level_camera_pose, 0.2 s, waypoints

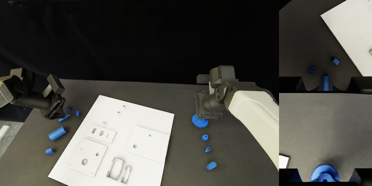R 237 513 276, 2 91 42, 100 0 -6, 30. L -359 529 313, 40 86 32, 63 0 -78, 26. Camera 569, -2 78 63, 100 3 0
R559628319502591542600500494030 L410632328540586532563500422026

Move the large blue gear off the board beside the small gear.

R565626319505588546599501488000
